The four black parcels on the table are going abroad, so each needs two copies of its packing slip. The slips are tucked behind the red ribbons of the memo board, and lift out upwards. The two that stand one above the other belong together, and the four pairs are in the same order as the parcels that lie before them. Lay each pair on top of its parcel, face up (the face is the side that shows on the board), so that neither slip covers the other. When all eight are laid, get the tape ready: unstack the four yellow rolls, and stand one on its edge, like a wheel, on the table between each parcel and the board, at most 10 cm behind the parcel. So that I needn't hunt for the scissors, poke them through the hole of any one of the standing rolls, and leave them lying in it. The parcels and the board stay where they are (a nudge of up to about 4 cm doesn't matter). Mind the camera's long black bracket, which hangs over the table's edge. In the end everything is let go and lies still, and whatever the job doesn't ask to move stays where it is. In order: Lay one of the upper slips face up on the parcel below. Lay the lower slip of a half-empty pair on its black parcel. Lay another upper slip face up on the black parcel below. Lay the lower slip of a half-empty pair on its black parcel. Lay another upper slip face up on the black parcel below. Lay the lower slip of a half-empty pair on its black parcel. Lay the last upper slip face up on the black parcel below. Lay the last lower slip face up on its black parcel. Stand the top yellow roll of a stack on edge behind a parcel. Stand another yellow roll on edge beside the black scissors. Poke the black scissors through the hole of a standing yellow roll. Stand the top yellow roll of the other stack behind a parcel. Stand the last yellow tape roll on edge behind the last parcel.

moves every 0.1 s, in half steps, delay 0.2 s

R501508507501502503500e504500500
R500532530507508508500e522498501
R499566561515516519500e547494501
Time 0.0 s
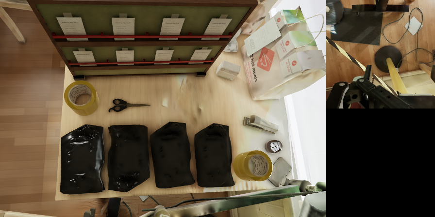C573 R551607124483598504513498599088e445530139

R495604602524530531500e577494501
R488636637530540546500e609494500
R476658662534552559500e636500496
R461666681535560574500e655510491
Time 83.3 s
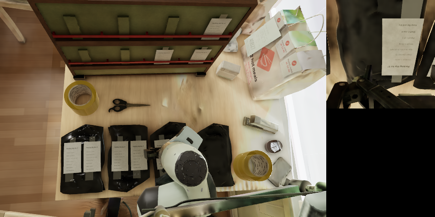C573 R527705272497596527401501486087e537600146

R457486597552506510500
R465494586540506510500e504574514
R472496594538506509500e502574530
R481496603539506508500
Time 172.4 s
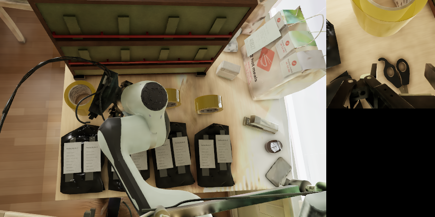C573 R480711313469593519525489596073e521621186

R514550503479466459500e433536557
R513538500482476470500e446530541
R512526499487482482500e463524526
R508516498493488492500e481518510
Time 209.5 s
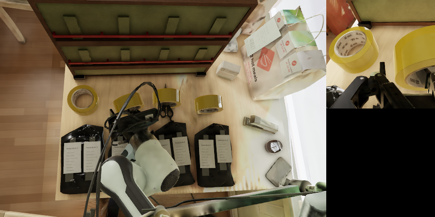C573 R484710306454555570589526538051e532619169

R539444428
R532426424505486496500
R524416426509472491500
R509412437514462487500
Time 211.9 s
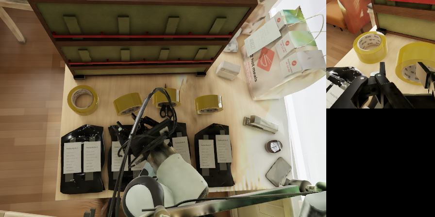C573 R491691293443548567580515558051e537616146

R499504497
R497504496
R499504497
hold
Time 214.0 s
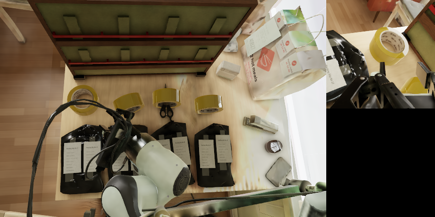C573 R473692294439558554533456584051e536614155

R442528528566406411500e481514560
R445532530567404414500e479516559
R450532530565404414500e478518558
R455532533564406416500e477518556
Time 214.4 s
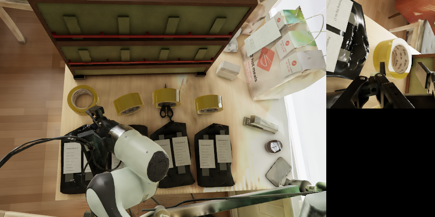C573 R462696295443568546468430564051e534614164

R460530535563408418500e476520553
R466530538558412422500e475522550
R472528539553416427500e477522547
R476524540548424433500e477524542
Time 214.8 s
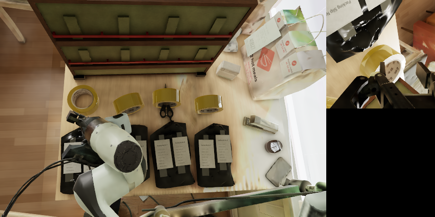C573 R452700297454578542415447505051e530614173

R480520541544432440500e478524536
R485518540540440447500e480526532
R489516537533450456500e484526525
R495514534525464466500e487528520
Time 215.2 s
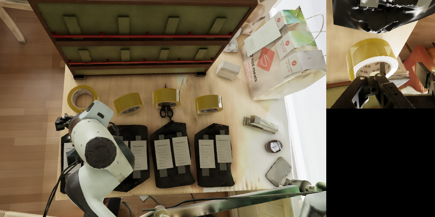C573 R447703300463582544410481461051e527613179

R497510530520476476500e491528513
R502508526512488486500e493528508
R504506522508494493500
R505506521507498495500
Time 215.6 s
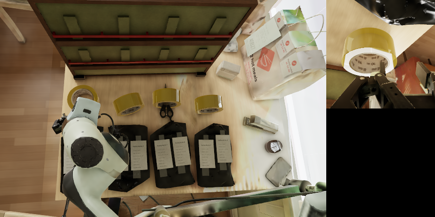C573 R446704301468583545416497446051e526613181

R505506521506500497500
R503506520505502498500
R499506518
R494506515
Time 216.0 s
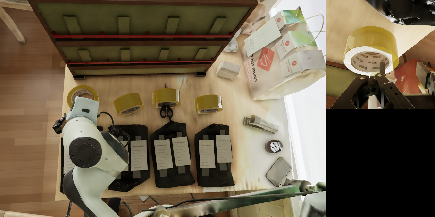C573 R447704302469583546417501444051e525614182

R491506509
R491504504
R493502501
hold
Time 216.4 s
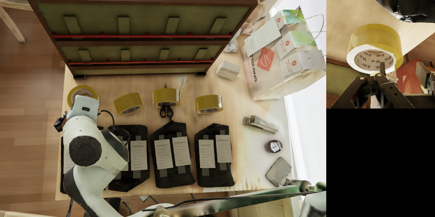C573 R447705304469582548417501445051e525616182

R503496499
R505496498
R506496497
R505498496
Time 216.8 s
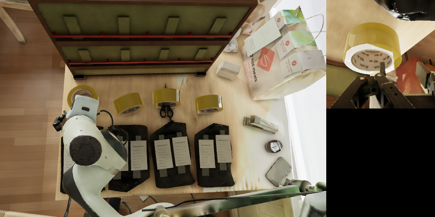C573 R446705305468582548416500445051e525618182

R505498496
R505498496
R505498496
R503498495
R503498495
R501498494
R501498494
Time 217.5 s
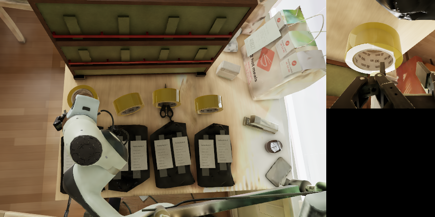C573 R446705305468582548416500445051e525618182

R501498494
R501498494
R501498494
R502498496
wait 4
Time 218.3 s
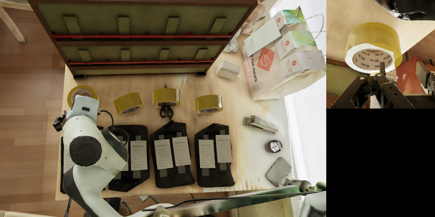C573 R446704304469582548416500445051e525617182

R498504499
R498504499
hold
R492518511e489504517
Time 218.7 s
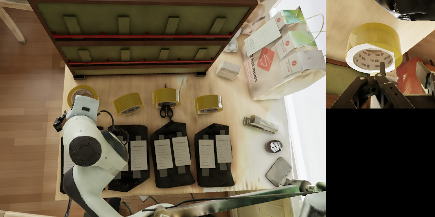C573 R446704304469582548416500445051e525617182

R477552533e463508552
R463582555e436514584
R461584568e426514594
R468558563e438510576
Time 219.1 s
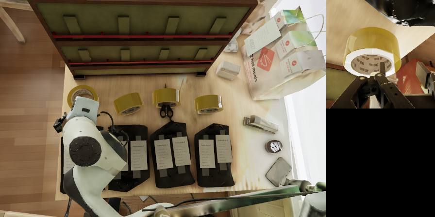C573 R445710304469583547416499445051e524617184

R481548551e449510561
R482548550
R483530536
R486512526
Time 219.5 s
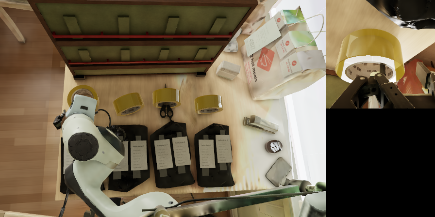C573 R443715309470583547416501445051e519618190

R493504517
R496504512
R495506509
R493508505
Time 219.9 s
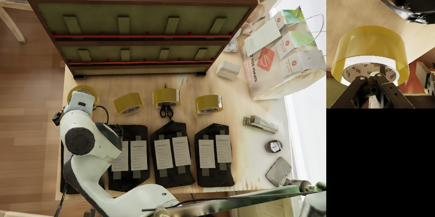C573 R442716311470582548416501446051e516618193

R491506504
R494504503
R497502501
hold
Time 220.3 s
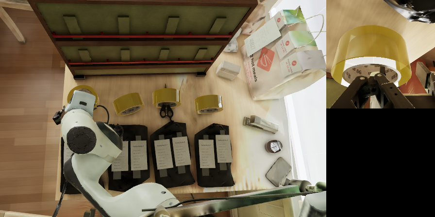C573 R441717312469582548416500446051e516618194

hold
hold
hold
hold
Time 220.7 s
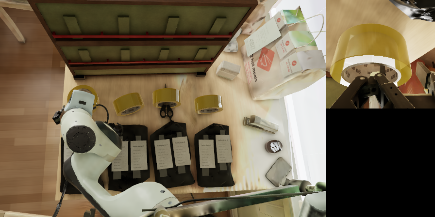C573 R441717312469582548416501445051e515618194

R498500499502500501460
R498500499502500501460
R499500497500500500460
R499500497500500500470
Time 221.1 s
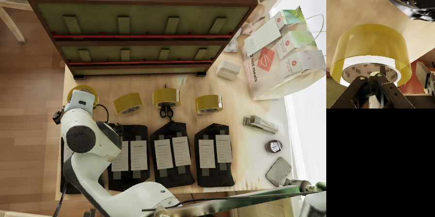C573 R441717312469582548416501445036e515618194

R499502497500500500484
R499502497500500500484
R499502497500500500484
hold
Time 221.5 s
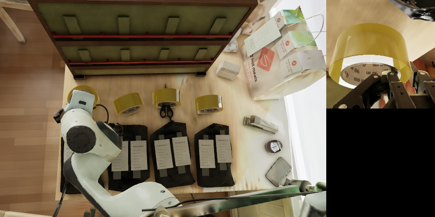C573 R441717312469582548416500445022e515618194

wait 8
R494498494e508520489
R489482492497498501490e522554464
R493458496e532586440
R501446503500500504490e531592435
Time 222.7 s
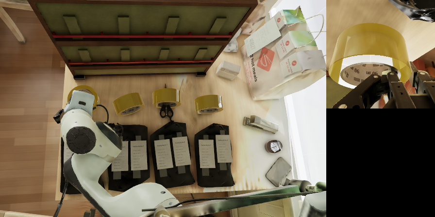C573 R441717312470582548417501445022e516620193

R501450507503500506490e523572449
R499470506505500507490
R492488502
R487494500
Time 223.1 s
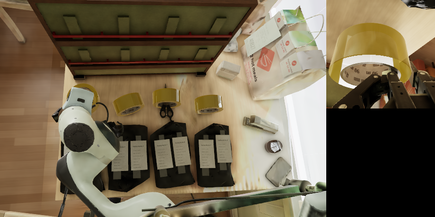C573 R443711312469582548416501445022e520630186

R484492500
R487490502
R489492503
R495496502
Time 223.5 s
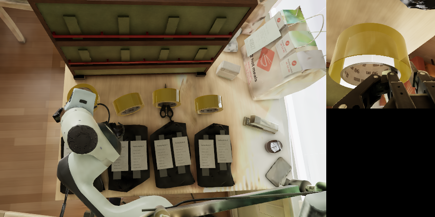C573 R442711312468582548416500445022e521632184

R497500501
hold
hold
hold
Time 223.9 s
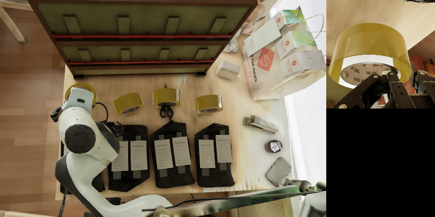C573 R441710312468582548417500445022e520632184

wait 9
R500498500497504501490e500494504
R494492499493510512490e501490503
R488480498487522527490e504484502
R480464496479536548490e506478501
R478446499472548564490e510470499
R483434502464560574490e514464496
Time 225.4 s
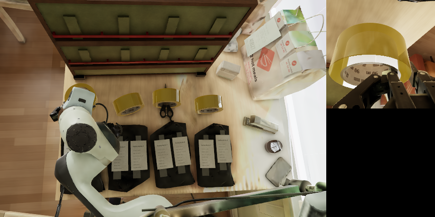C573 R439708312463581547413489451022e521632184

R494426506459568580490e515460494
R507422513453574586490e516456491
R518420517450578589490e517456489
R532422522449578586490e518458487
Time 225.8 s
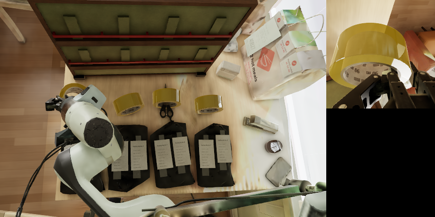C573 R436698314447571546416448484022e521628184

R540428522449576582490e518460484
R546438520452570576490e518462484
R546450516458562568490e516466484
R543462509465550556490e515470485
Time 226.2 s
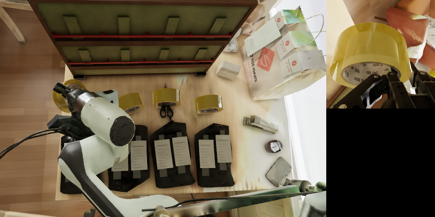C573 R441687319438559552447420528022e523624184

R532474499474536540490e512476486
R520484493484522525490e512482486
R513490489490514515490
R507494488493510512490
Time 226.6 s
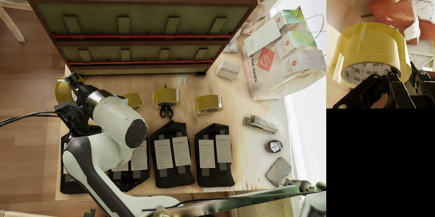C573 R446683322437553557471416546022e524622183

R507494488494508511490
R507494488495508509490
R508492489495508509490
R508494489496506507490
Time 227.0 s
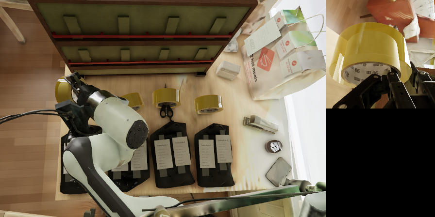C573 R446683322437552558474416548022e524621183

R506496489
R503496495
hold
hold
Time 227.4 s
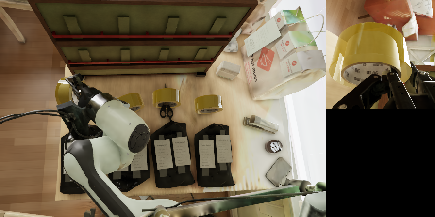C573 R447682320437551558478416550022e525620182

R498500504
R498502504
R500502504
R500502504
R498502504
R500502504
R500502504
R500502504
R500502504
R500502504
R500502504
R500500504
R500500504
R500500504
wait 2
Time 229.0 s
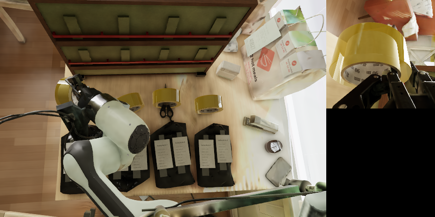C573 R447682320437551558478416550022e525620182

R499502502498502504490e499500502
R493508501488510514490e497500505
R488518501475522530490e494498511
R485530499462536545490e489494517
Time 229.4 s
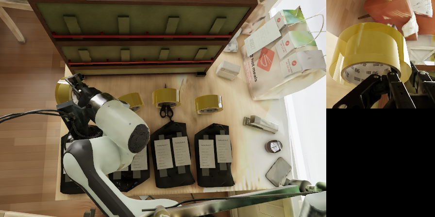C573 R447682321437551558481417552022e524620182

R488544498448550558490e485490524
R495560493437560566490e484484525
R505572487429568568490e483478527
R519582478425572566490e484470525
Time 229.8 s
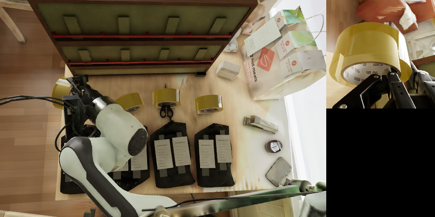C573 R446689322437546562518430570022e522621185

R531586469426574562490e485466524
R540584460431572556490e489464521
R542576457439564549490e490464518
R535562456450552537490e493466512
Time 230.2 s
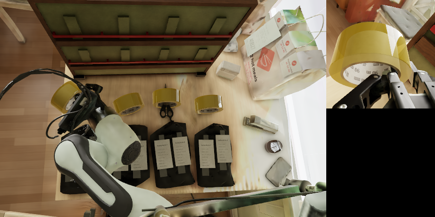C573 R450705321447550568565472571022e519620190

R523538462465536527490e496470507
R506514472478520515490e501472503
R495502475486506509490
R490500476491500504490
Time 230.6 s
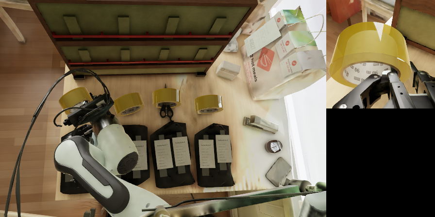C573 R456713318456556570583496555022e518619192

R487498477495496502490
R487498477496496500490
R487498477497496501490
R488498480
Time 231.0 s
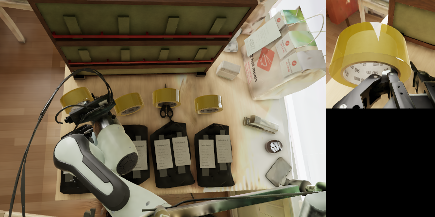C573 R457713317456557570585499553022e517617192

R492498485
R497498489
R501498494
hold
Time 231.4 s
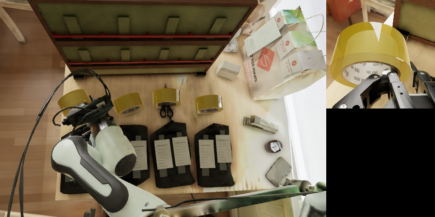C573 R455713315455557569584500555022e518616192

hold
R503498504
R500498504
R497498505
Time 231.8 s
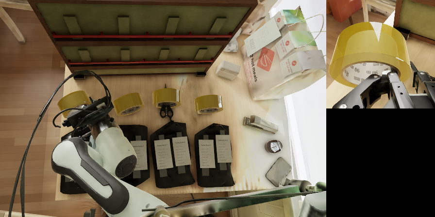C573 R455713314455558568584500555022e518616192

R497498505
R497498505
R497498505
R497498505
R497498505
R497498505
R500500504
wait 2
